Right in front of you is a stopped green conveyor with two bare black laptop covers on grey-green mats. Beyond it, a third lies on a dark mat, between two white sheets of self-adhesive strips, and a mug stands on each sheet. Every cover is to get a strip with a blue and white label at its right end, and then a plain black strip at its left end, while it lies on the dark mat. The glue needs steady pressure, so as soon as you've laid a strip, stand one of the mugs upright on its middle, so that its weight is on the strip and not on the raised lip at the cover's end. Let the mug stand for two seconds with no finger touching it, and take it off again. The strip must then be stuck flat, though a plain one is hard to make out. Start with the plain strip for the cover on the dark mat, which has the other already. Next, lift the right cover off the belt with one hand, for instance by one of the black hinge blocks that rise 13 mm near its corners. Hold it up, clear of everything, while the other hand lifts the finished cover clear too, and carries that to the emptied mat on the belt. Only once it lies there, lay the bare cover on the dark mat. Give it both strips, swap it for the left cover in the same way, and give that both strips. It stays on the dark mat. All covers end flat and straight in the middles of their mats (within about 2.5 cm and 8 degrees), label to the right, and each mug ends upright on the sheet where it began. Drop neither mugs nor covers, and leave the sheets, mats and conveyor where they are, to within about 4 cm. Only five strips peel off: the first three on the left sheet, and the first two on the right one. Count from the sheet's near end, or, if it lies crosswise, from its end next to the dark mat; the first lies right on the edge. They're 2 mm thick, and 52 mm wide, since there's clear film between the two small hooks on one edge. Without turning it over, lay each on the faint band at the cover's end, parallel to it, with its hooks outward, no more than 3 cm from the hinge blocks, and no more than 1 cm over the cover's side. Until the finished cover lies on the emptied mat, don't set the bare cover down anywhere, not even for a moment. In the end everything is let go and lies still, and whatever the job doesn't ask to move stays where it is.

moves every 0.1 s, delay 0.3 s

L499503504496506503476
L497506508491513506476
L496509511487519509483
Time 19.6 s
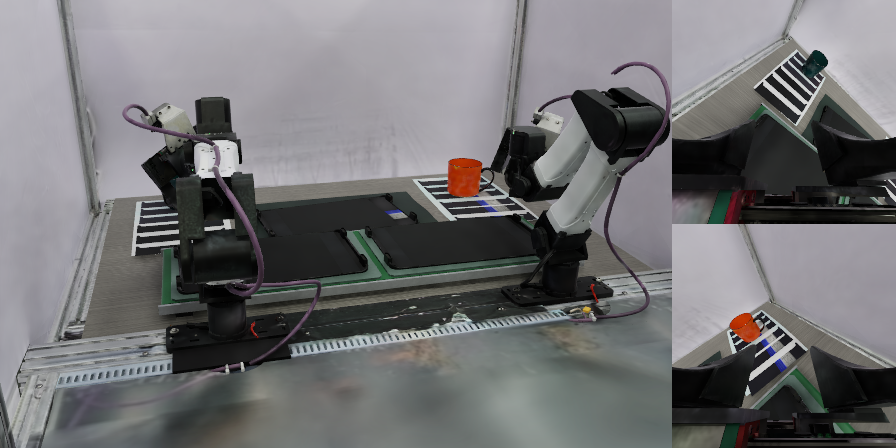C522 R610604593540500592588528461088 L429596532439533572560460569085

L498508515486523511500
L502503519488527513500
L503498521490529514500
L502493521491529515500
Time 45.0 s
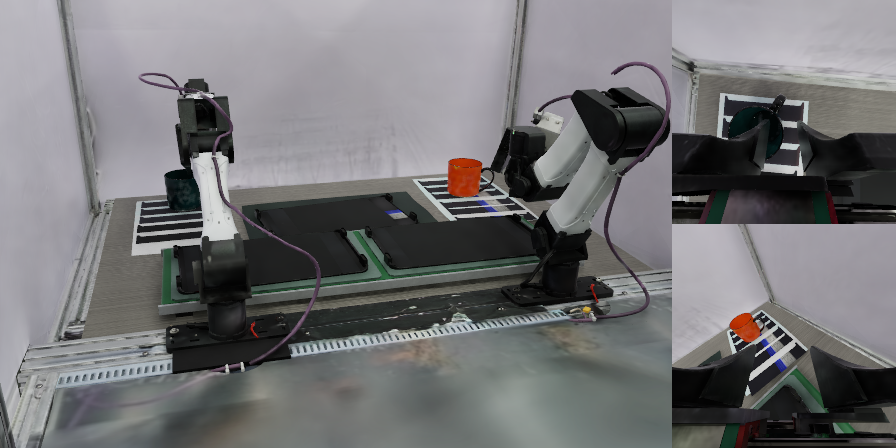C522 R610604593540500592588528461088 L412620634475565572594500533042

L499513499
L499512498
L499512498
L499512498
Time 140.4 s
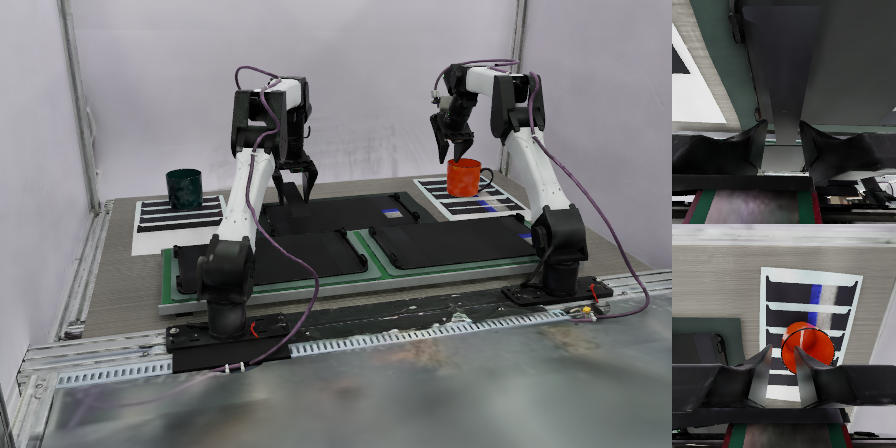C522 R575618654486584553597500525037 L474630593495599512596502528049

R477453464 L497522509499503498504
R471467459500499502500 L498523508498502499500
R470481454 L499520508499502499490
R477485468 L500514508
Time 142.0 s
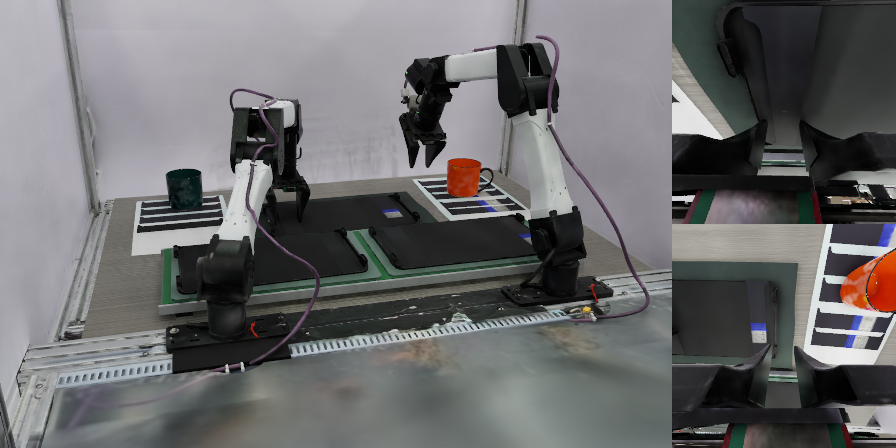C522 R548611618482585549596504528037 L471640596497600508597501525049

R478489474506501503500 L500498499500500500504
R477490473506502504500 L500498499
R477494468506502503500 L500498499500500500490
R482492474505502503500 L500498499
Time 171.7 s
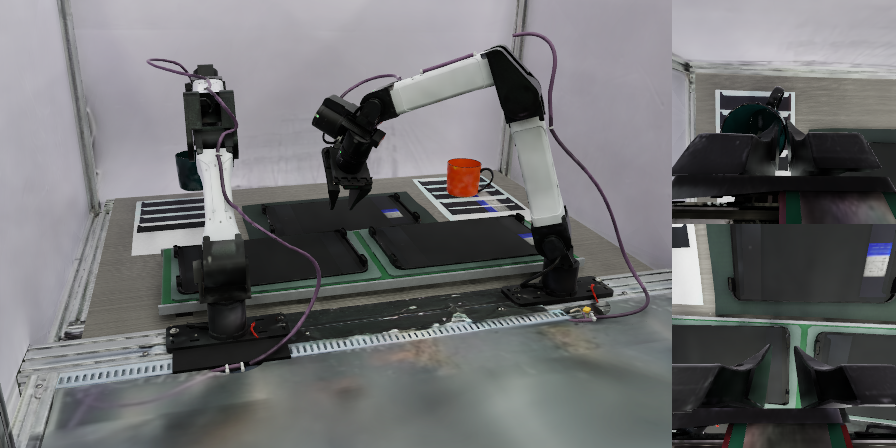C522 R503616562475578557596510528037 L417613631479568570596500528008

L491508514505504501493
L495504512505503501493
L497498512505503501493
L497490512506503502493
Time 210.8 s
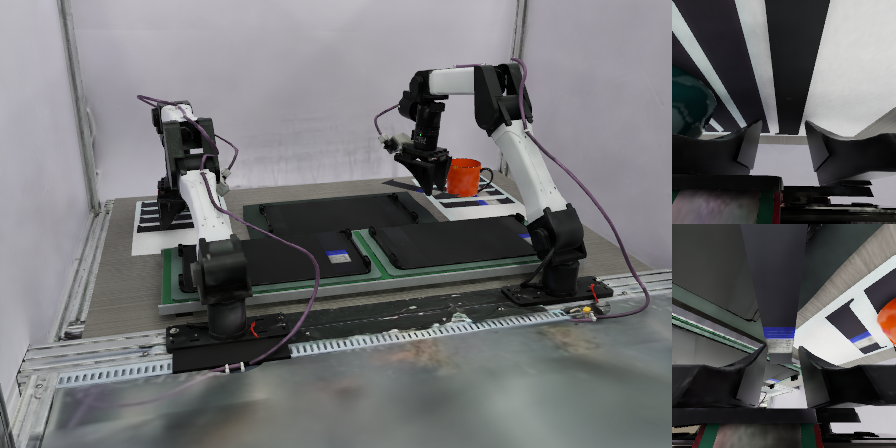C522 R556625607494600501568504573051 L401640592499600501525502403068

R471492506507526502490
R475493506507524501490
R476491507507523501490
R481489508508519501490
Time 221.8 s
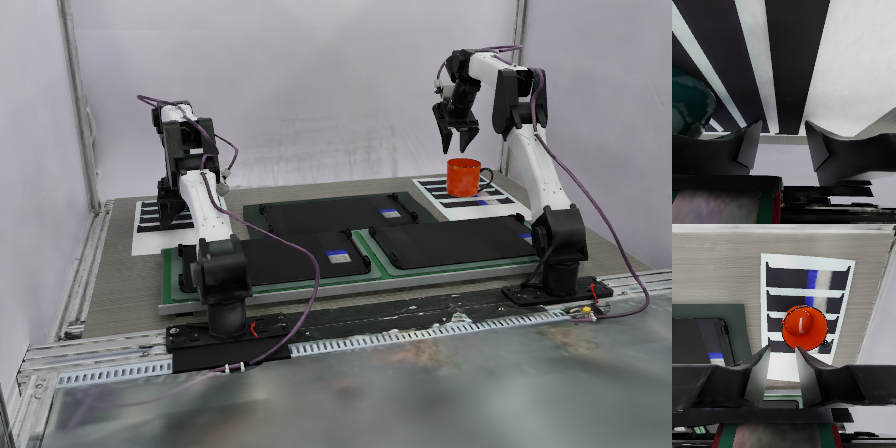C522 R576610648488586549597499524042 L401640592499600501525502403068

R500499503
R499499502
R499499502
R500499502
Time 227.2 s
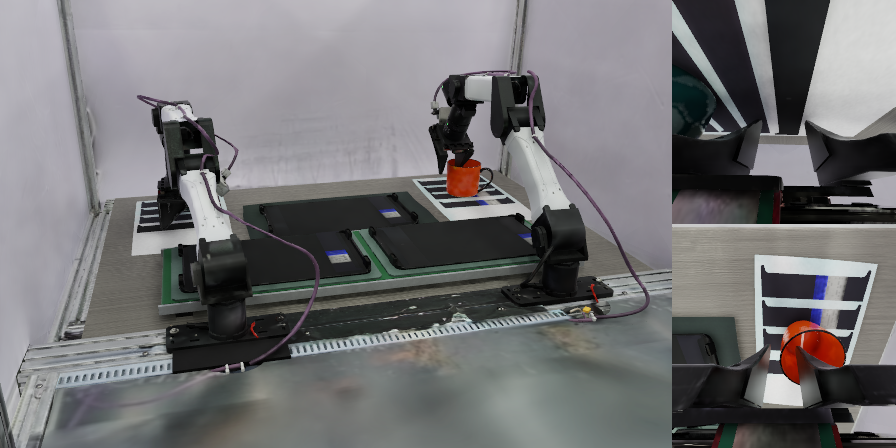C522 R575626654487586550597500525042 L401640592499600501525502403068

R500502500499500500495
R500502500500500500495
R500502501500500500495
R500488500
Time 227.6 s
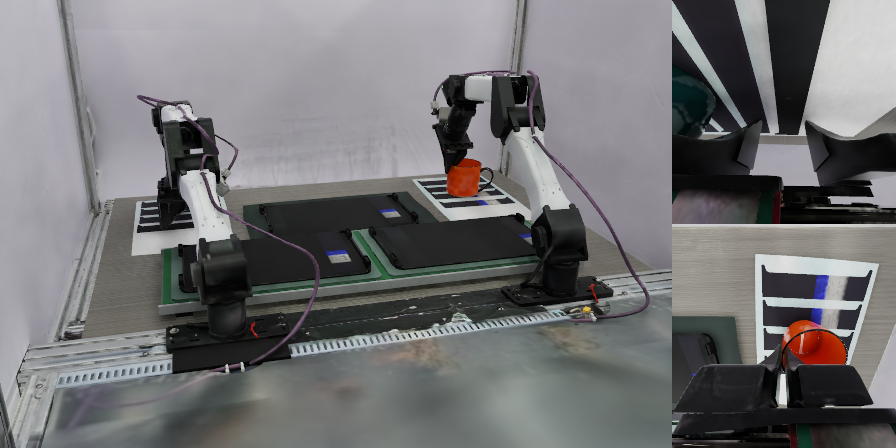C522 R575626653487586550597501525005 L401640592499600501525502403068

R500474499502500500495
R500454498505500501495
R501440498508500502495
R490443489507500501495
R478446483506500502495
R470453477505500501495
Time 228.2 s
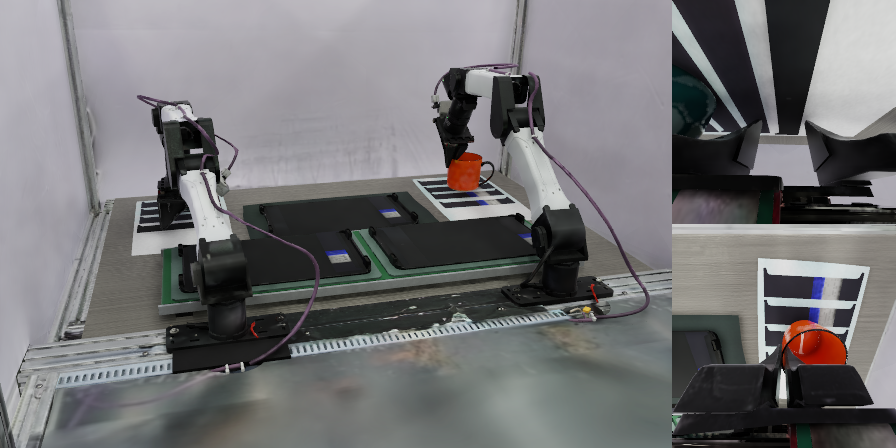C522 R575619653487585550597501525005 L401640592499600501525502403068

R462461474504500500495
R462468474503501500495
R466477474501503499495
R480483480500504498495
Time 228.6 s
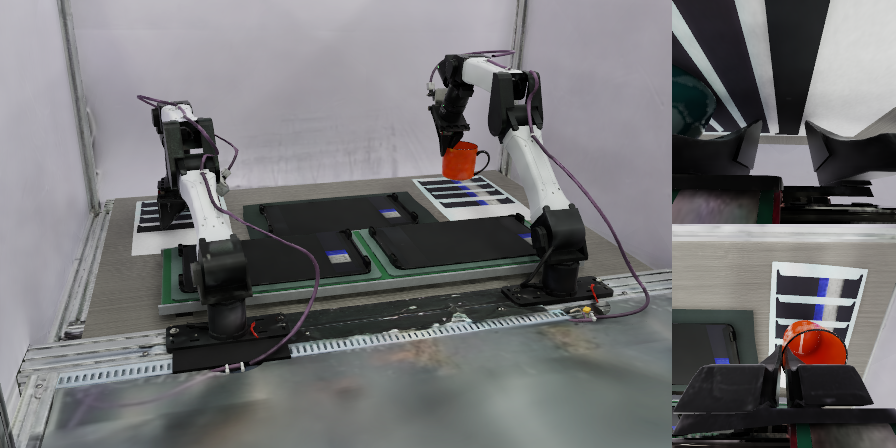C522 R566611648484585551596502527005 L401640592499600501525502403068

R481487480500505498495
R480486480501505497495
R475485479502505497495
R480484483503504498495
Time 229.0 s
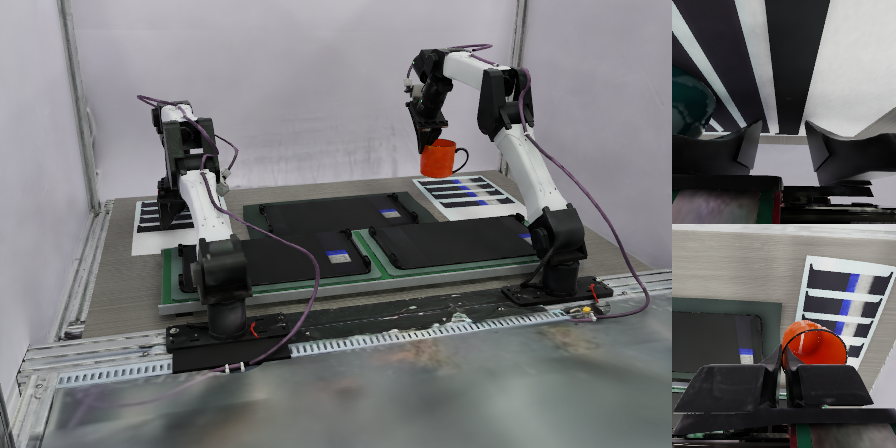C522 R553609640483586547595503530005 L401640592499600501525502403068

R475484480503503499495
R475484480504504499495
R474485478504505498495
R483484483505505498495
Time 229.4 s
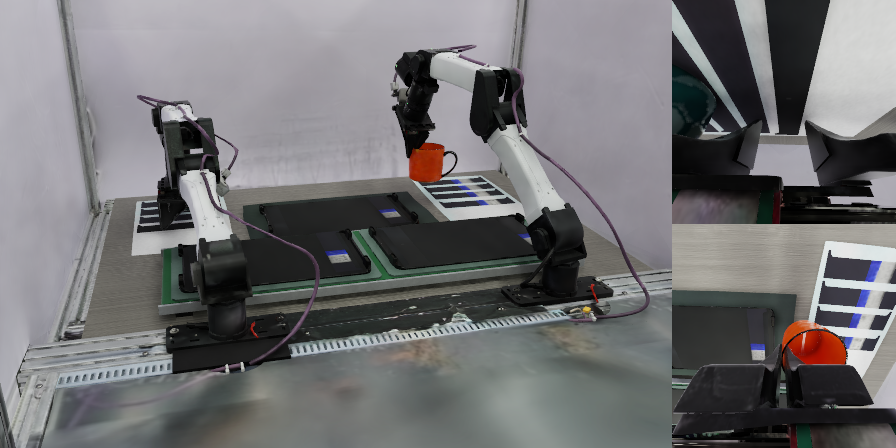C522 R543610634484588545596502529005 L401640592499600501525502403068

R481483483505505499495
R478483482505505499495
R474483480506505499495
R482483485506505499495
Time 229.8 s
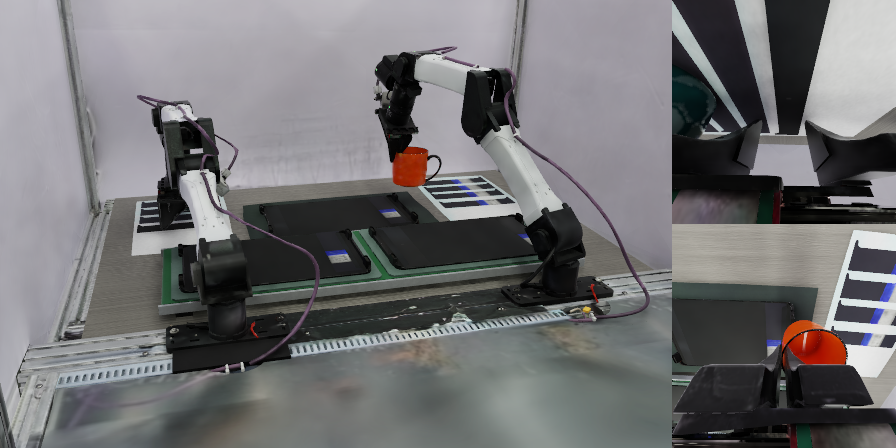C522 R532611626485588545596502529005 L401640592499600501525502403068

R481492486506504499495
R483500488505504499495
R485506490505505499495
R492508497506505500495
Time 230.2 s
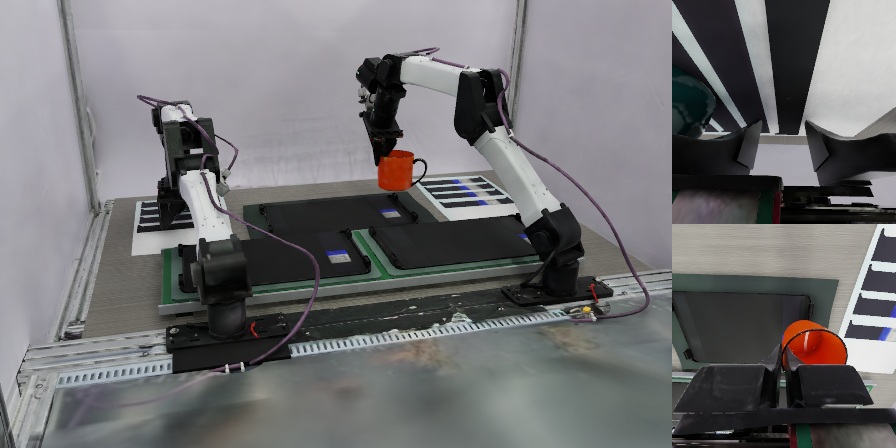C522 R523611620485588545596502529005 L401640592499600501525502403068

R497507504508505501495
R502503509509504501495
R502494512510504502495
R502484514511504503495
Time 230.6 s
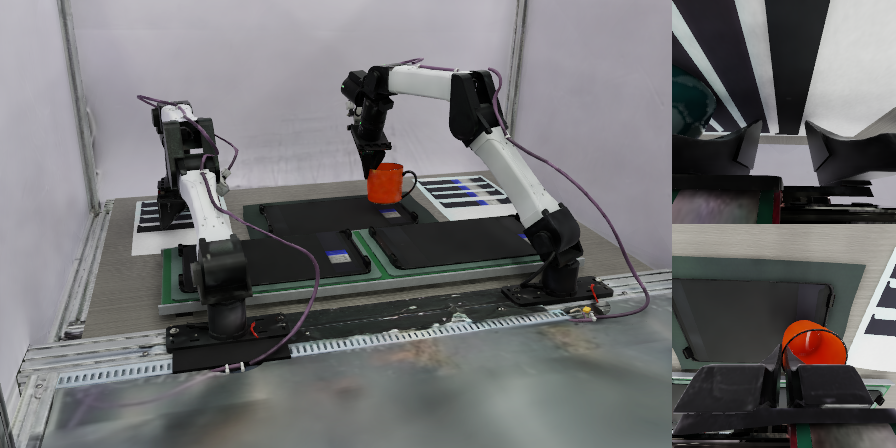C522 R519622614488590541596500528005 L401640592499600501525502403068

R503484513509504502495
R503484512509503502495
R503484512508503502495
R505485510507503501495
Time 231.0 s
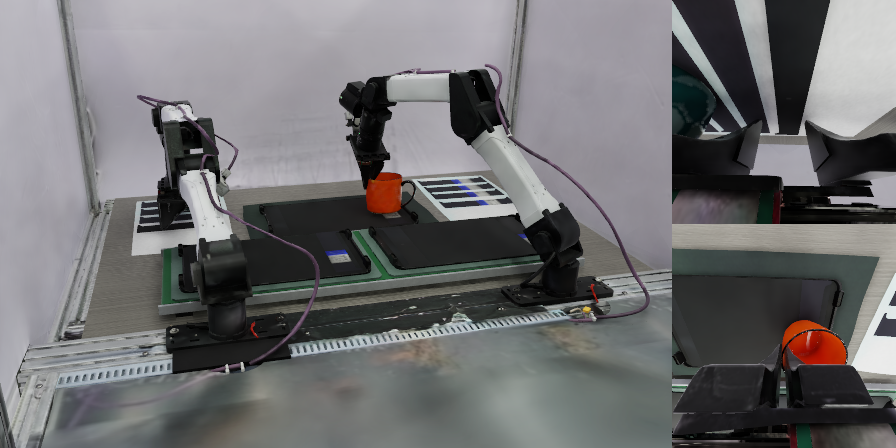C522 R519623614488589543596500528005 L401640592499600501525502403068

R506484508507503500495
R506485508506503500495
R505486506505502501495
R503489505504501501495
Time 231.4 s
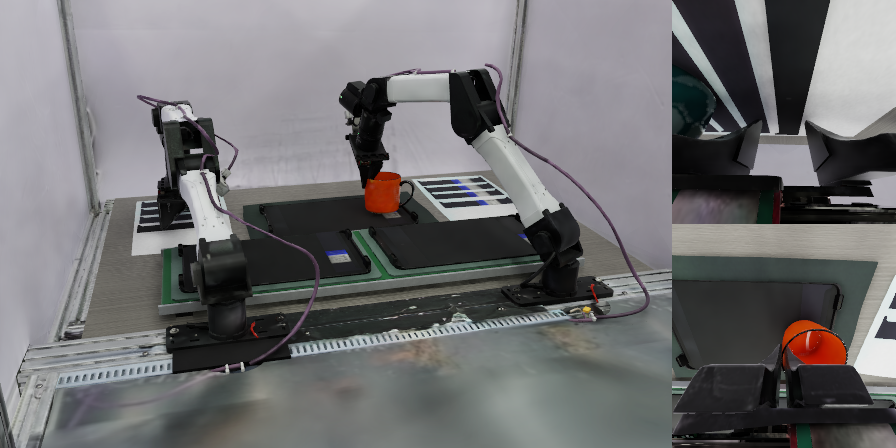C522 R518623615487588545596500527005 L401640592499600501525502403068

R502498502
R502507500
R501513498
R501515497
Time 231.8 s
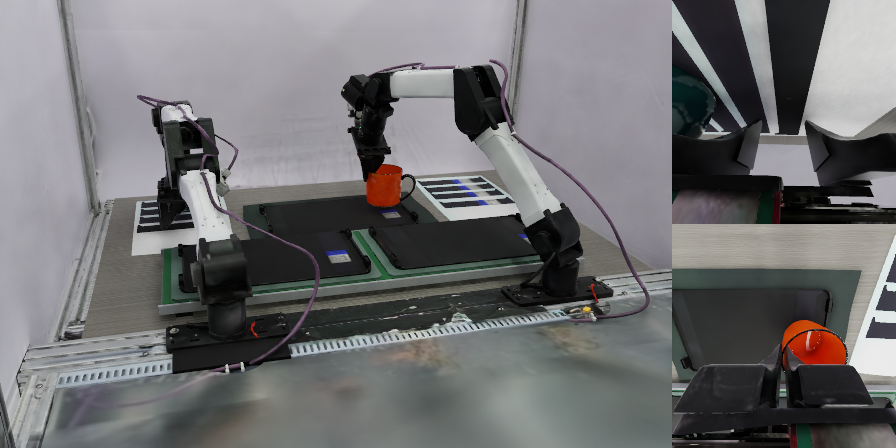C522 R519618617487585551597500525005 L401640592499600501525502403068

R500513497
R499510497
R498505499
R497501500
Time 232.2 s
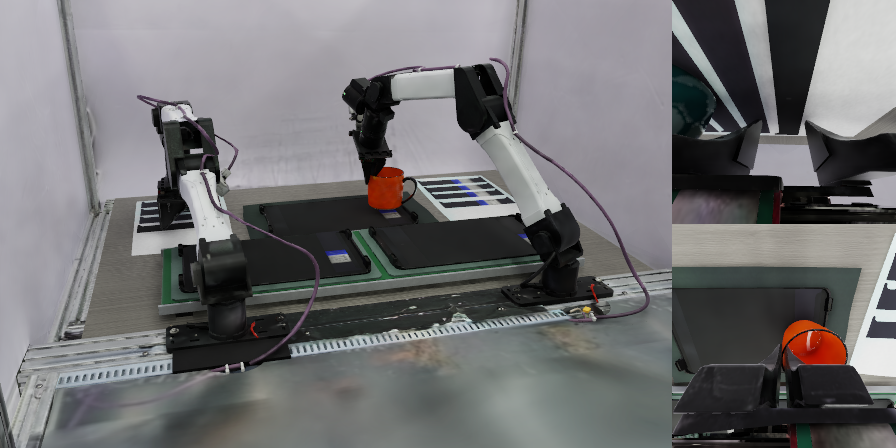C522 R521623616488586550597499525005 L401640592499600501525502403068

R497500500
R498500499
R498501498
R499502498
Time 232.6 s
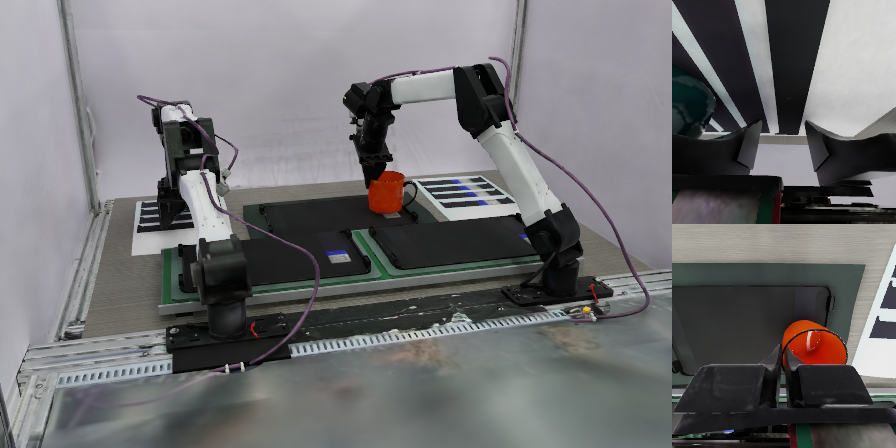C522 R520623616488586550597499525005 L401640592499600501525502403068

R499503498
R499502498
R499502499
R498501499
R499502499499500500540
R499501499499500500540
R499501499499500500540
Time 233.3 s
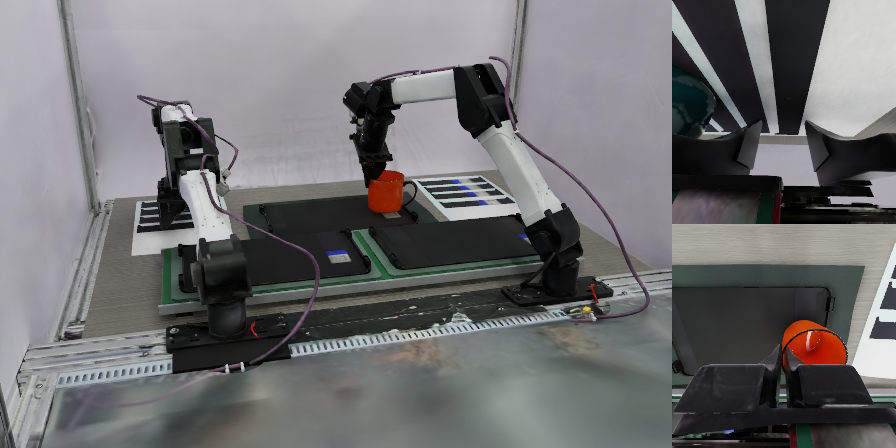C522 R520623616488585550597499525008 L401640592499600501525502403068

R499503498499500500510
R499504498498500500505
R499504498
R499504499
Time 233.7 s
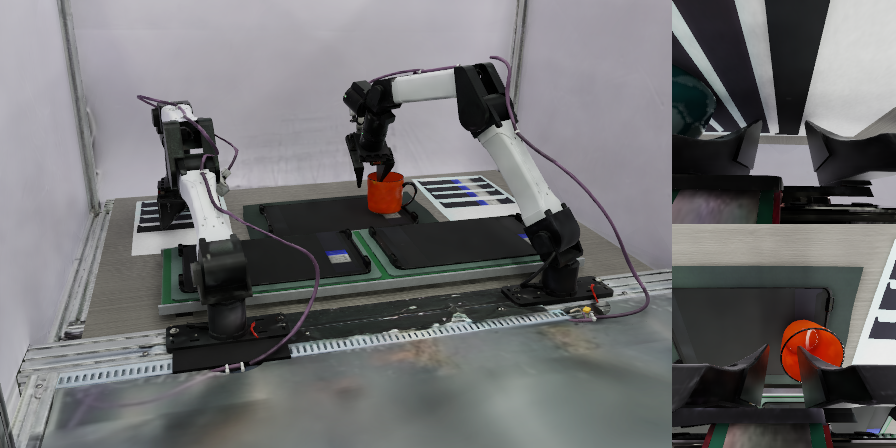C522 R520622616487585551597499525051 L401640592499600501525502403068

R499504499
R499504498 L500503500
R500506497 L500506499499499499500
R501508497 L501506498
R501507497 L500504500
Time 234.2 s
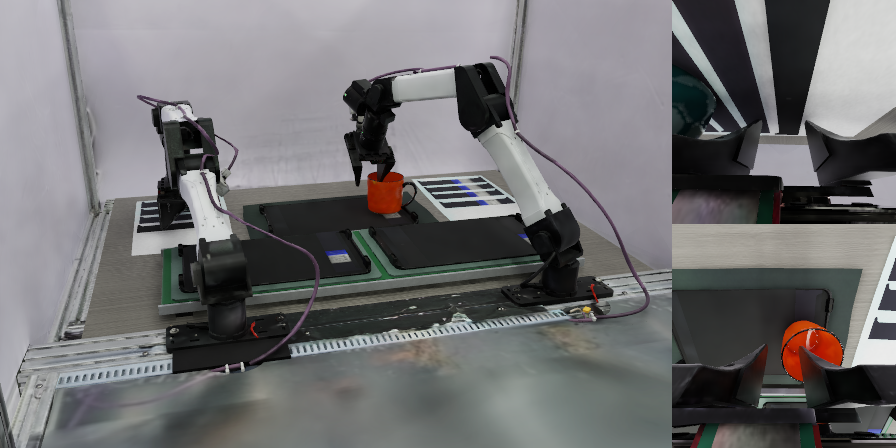C522 R520621617487585552597500525051 L401640592499600501525501403068

R500507498 L500508500499499500500
R499507498 L500506500
R499506499 L500503501
R499507499 L500503502
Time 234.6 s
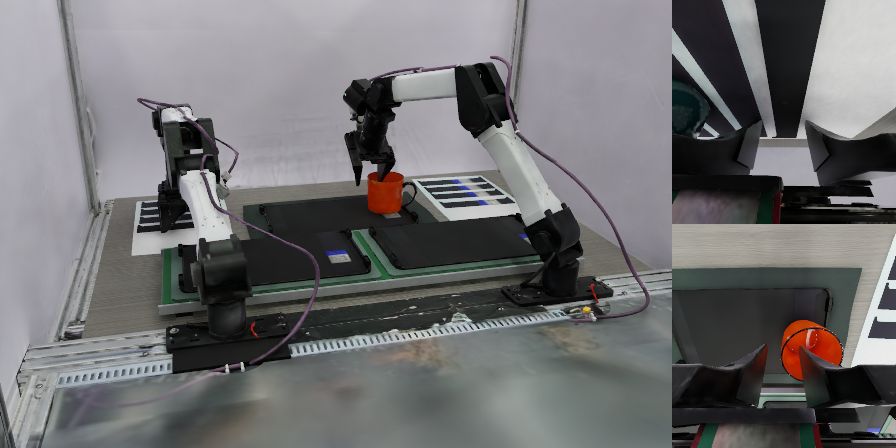C522 R520621616487585551597500525051 L402642591500600499525499403068

R500506499 L500504502
R500505499 L500504501
R500503500 L499504501
L499504501
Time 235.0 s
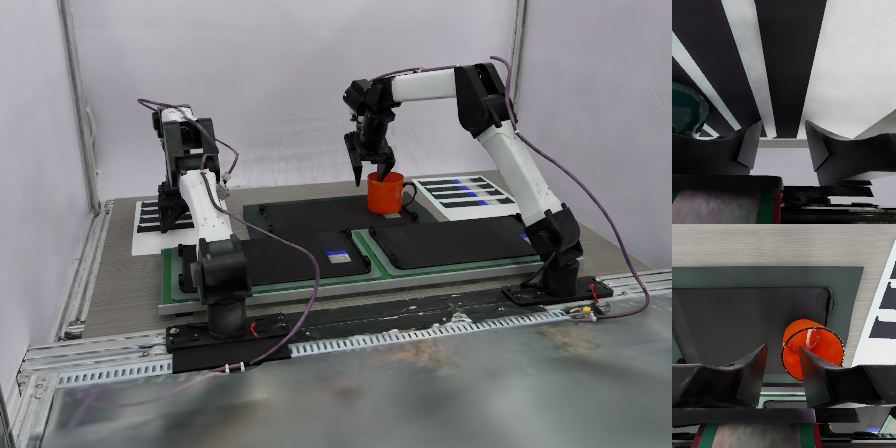C522 R520622616487586550597500525051 L402642591499600499525499403068

L500504500
L500503500
L500502499
L501502498
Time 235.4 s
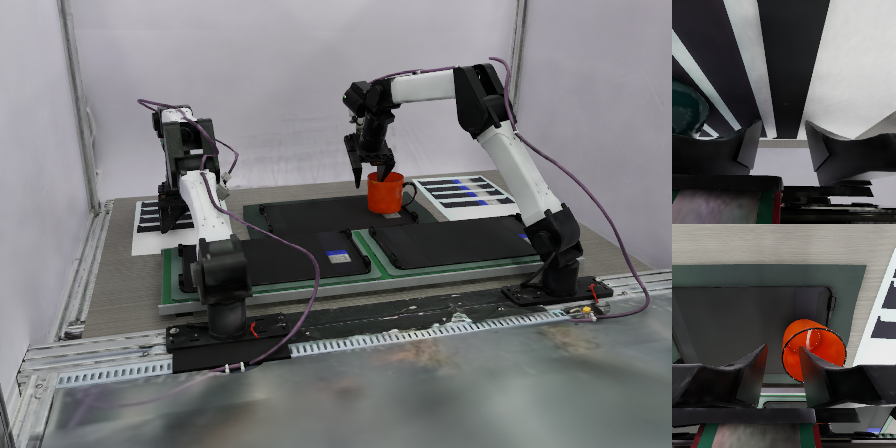C522 R520623616487586550597500525051 L401642591499600499526500403068

L501502499
L501502499
L500502499
L500502500
L500502500
L500502500
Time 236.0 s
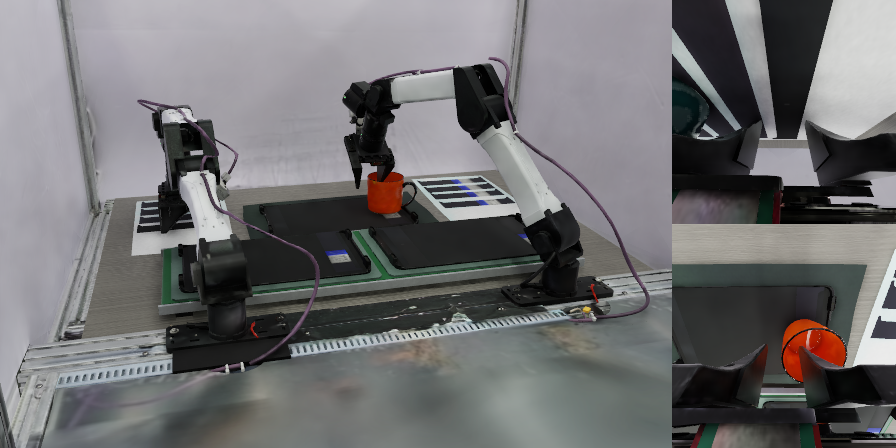C522 R520623616487586550597500525051 L401642591499600499526500403068

L500502500
L500502499
L501502499
L501502499
L500502499
L500502499
R500500500501500500460 L501502498499501499474
R500500500501500500460 L501502499499501499474
R500500500501500500460 L501502499500500499481
R501500500500500500486 L501502501500501499494
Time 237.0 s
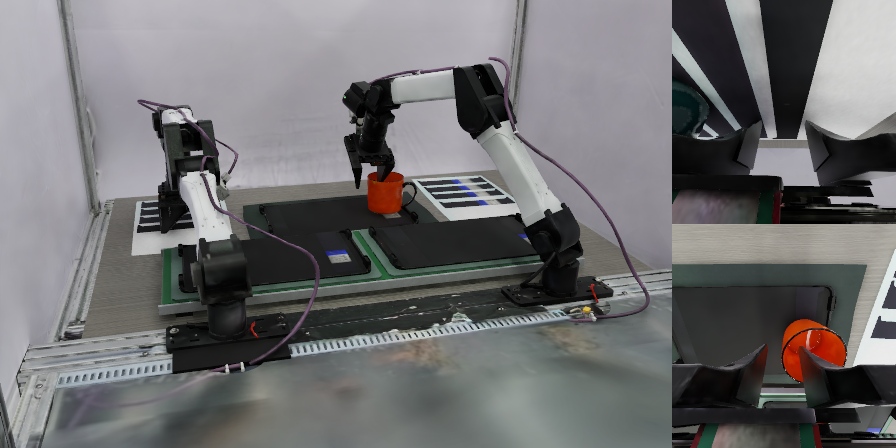C522 R520623616487586550597500525039 L401642591499600499526500403061

R501500500500500500495 L501502501500501499494
R501500500500500500495 L502502500500501499493
R500500500500500500495 L501502501
R501487499 L501486499504501501504
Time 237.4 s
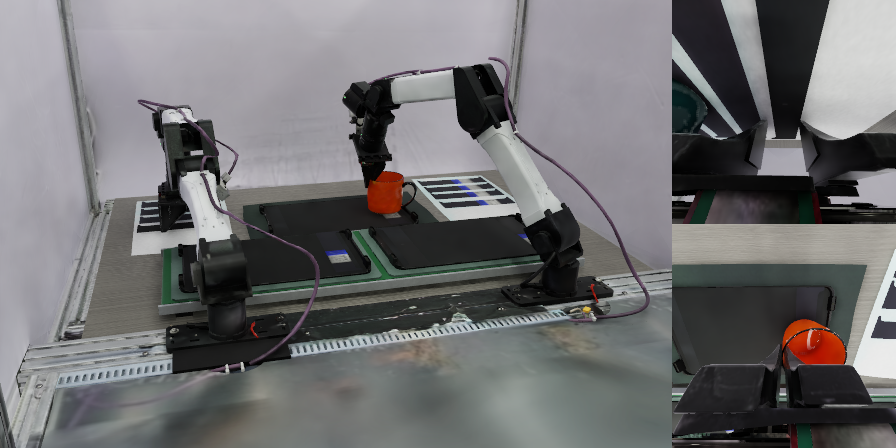C522 R520623616487586550597500525005 L401642591499600499526499403049

R501475498 L500470498507501502500
R501456496 L499447498510500504490
R501438496 L498427499512499505490
R500445498 L497430502513499505504
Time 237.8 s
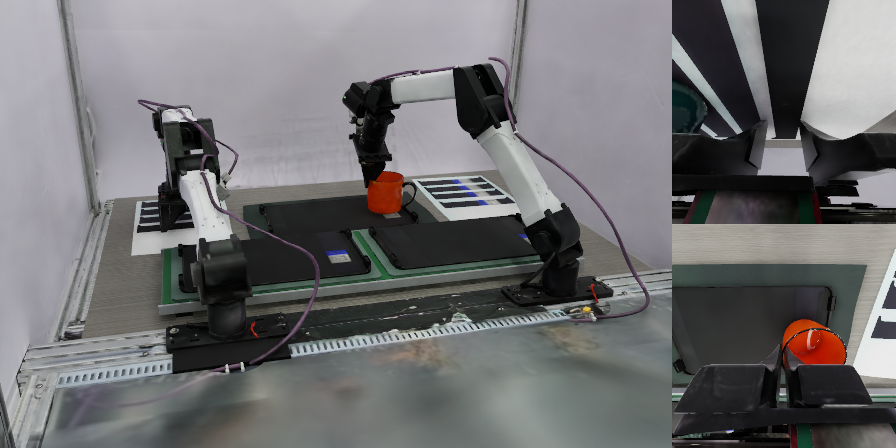C522 R520622615488587549597500525005 L402642590499600500526500403049

R516451504502500500495 L506427501514491503500
R531464507500500498495 L515429499514483502500
R542477514498500497495 L525444498511478499490
R547481526 L532457497508477497490
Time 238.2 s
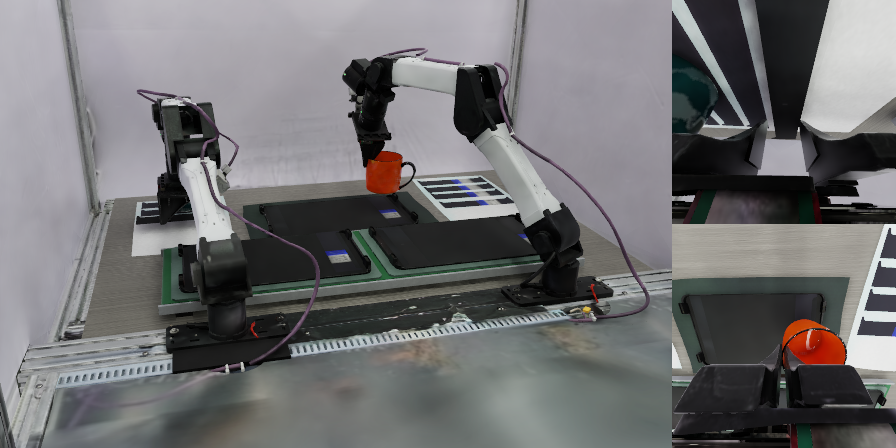C522 R519607617485584552597502525005 L402633590497600505527506404049

R549488531500500498495 L538466497506478495504
R546491530 L539471497505479495500
R540491528502496499495 L538472497504478494500
R536492527502495500495 L537472496504477495490
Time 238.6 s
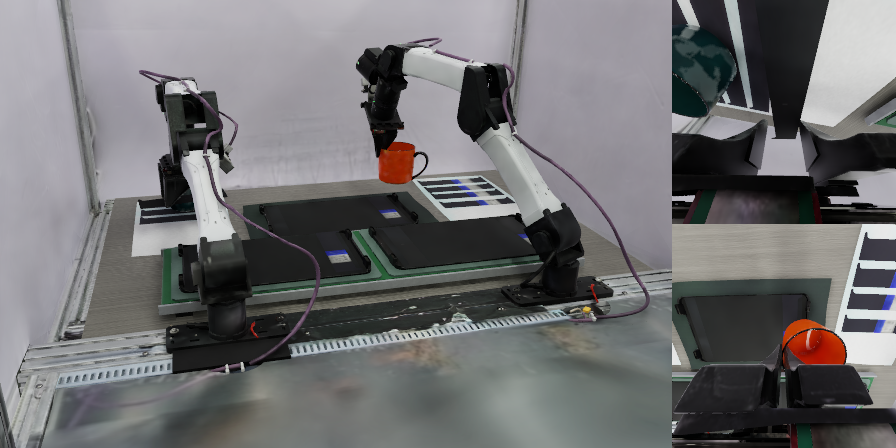C522 R531605623488586549598501522005 L408626590495599509544510411049

R535491528503495501495 L537472497505477495490
R536492531505496501495 L537475499505477495504
R536492534506496502495 L537475499505478495500
R536489536508497502495 L537476499505477495500
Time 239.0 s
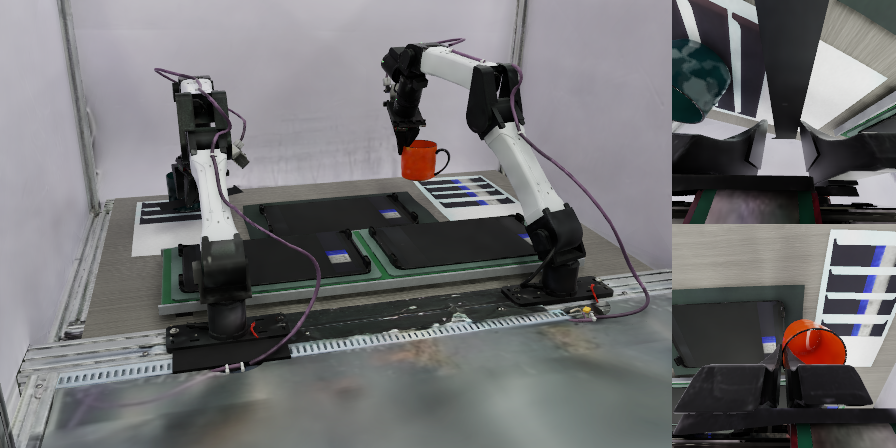C522 R544606630489588547598500522005 L418626589498600507560507421049

R535491537509496502495 L537476499505477496490
R535492537510496502495 L537477499505477496504
R534491538510496502495 L537477499504477496500
R535492538511496502495 L537478498504477497500
